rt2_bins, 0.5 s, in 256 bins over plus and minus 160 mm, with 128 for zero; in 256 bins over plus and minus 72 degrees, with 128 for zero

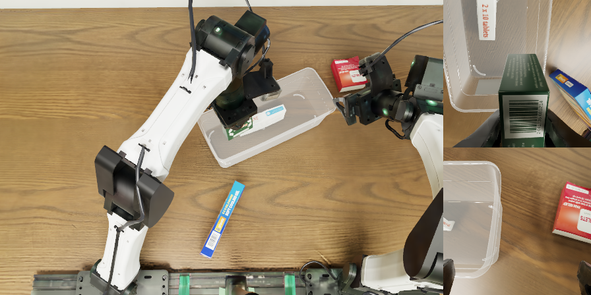R 411 -269 141, 58 35 -74, 46 -89 -6, 86. L 324 7 200, -8 -13 -99, -88 -46 13, 26. Camera 25 34 900, 32 0 -95, -1 -100 0

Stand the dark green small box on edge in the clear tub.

0 175 102 114 122 139 114 6 133 132 123 132 127 126 194
